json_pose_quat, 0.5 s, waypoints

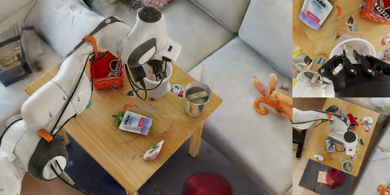R 765 -51 99, 10 -3 -99, 56 83 3, 33. Camera 134 -441 1180, 42 29 -86, 57 -82 0
{"arm": {"position": [0.765, -0.051, 0.099], "rotation": [0.051, 0.291, 0.955, 0.001], "gripper": 0.033}}

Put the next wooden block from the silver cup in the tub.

{"arm": {"position": [0.767, -0.051, 0.100], "rotation": [0.053, 0.293, 0.955, -0.003], "gripper": 0.031}}
